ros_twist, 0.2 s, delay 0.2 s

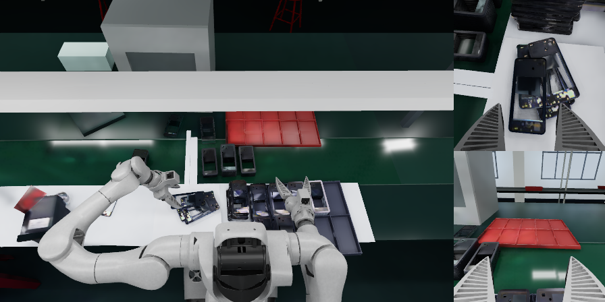R 360 -262 193, 94 0 -35, 0 -100 2, 119. L 332 247 91, 5 -37 -93, -99 -15 1, 90. Camera -172 48 1279, 53 -2 -85, -2 -100 1

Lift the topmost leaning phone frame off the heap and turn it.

right_twist: {linear: {x: 0.000, y: 0.000, z: 0.000}, angular: {x: 0.00, y: 0.00, z: 0.00}}
right_gripper: {position: 0.119}
left_twist: {linear: {x: -0.001, y: -0.003, z: -0.004}, angular: {x: 0.00, y: 0.00, z: 0.00}}
left_gripper: {position: 0.091}
